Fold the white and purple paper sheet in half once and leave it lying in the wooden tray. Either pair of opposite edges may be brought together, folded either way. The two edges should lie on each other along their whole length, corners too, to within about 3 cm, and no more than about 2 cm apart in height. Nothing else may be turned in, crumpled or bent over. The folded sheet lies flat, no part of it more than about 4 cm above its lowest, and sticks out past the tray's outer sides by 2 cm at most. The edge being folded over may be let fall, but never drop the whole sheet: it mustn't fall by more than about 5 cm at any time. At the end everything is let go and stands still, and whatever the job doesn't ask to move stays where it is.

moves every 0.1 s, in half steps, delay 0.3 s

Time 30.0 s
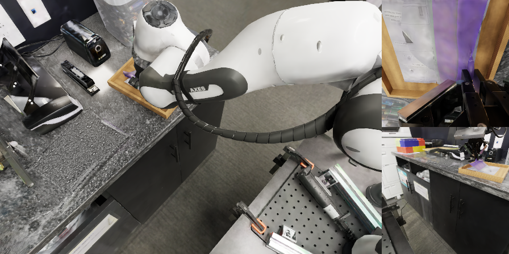C560 R460664387472592527445508417007e567566301

R502522494506500496493
R502522494506500498493
R502520494
R504516498
R506512498
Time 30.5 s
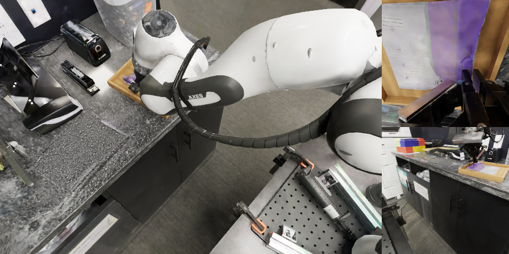C560 R459668385472592528445508417007e566567301

R506506500504500496493
R506504500504500496493
R506504500504500496493
R506504500504500496493
R506504500
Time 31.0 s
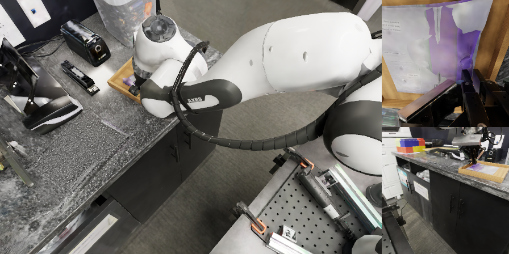C560 R459669385472592528445508417007e565568301

R504504498
R504502498
hold
hold
hold
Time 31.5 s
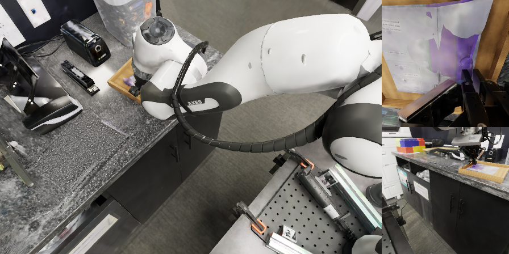C560 R459670385474592529445511417007e565568300

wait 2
R500498500500500500521
R500498500500500500521
R500498500500500500521
R500498500500500500511
hold
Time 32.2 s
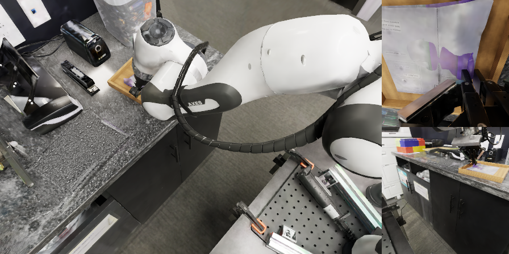C560 R459670385474592530445511417016e565568300

hold
hold
hold
hold
hold
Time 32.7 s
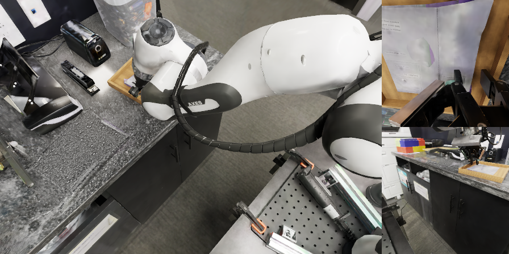C560 R459670385474592530445511417028e565568300

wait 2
R511462493
R519428487
R536400476500500500511
R552388465498500498511
R567388454496500496520
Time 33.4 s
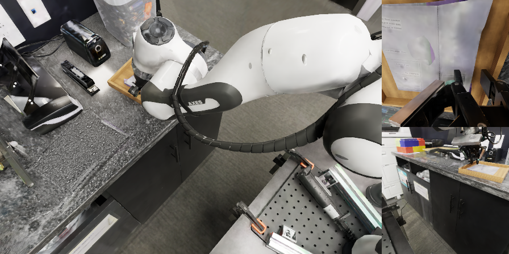C560 R459665385472591531445511417029e567564299

R578394447496500496511
R565430456496500494511
R548466465496498494500
R532496478496498494500
R517510487
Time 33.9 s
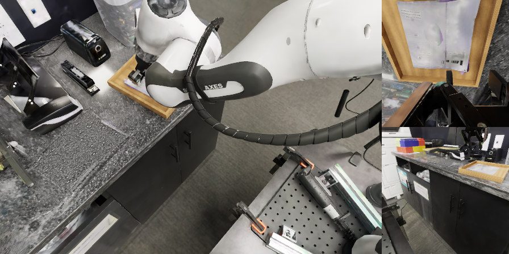C560 R466645381471591532444511418050e573553294

R509514493
R504508496
R502504498
hold
hold
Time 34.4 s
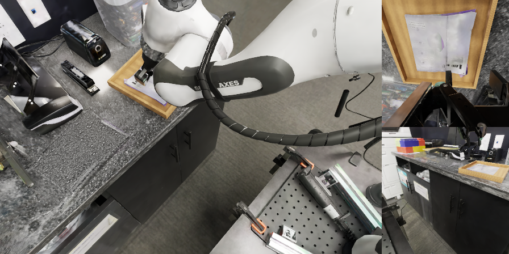C560 R470645378473591530444511418050e577548291

hold
R498498502
R496496502
R496496502
R496496502
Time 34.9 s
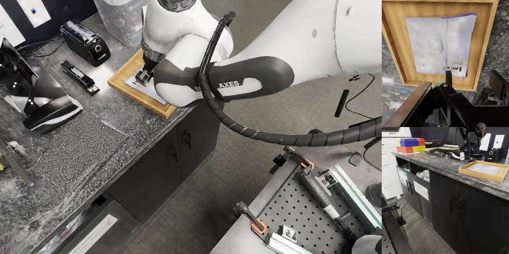C560 R470645378474592530445511417050e577548291

R496498502
hold
hold
hold
hold
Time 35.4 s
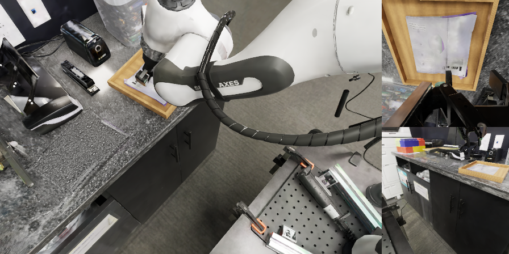C560 R470644378474592530445512417050e577548291

hold
hold
hold
hold
hold
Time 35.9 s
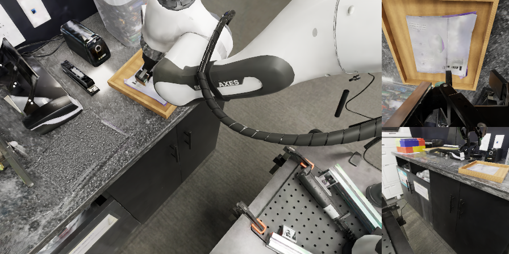C560 R470644378474592530445512417050e577548291

hold
hold
hold
hold
hold
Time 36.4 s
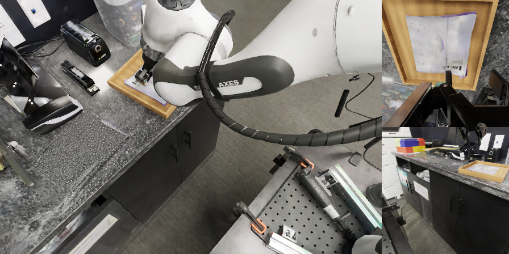C560 R470644378474592530445512417050e577548291

hold
hold
hold
hold
hold
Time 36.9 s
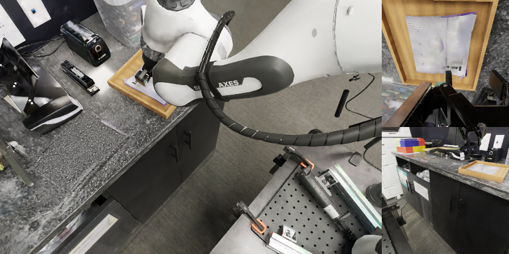C560 R470645378474592530445512417050e577548291

done
